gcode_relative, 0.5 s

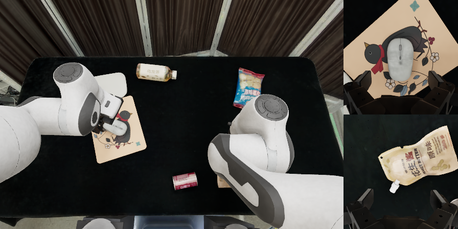R 344 -218 129, 0 0 -100, -95 32 0, 85. L 428 247 110, 0 -1 -100, -95 31 -1, 85. Camera 159 -11 857, 37 1 -93, 4 -100 0

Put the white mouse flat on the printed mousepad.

M2
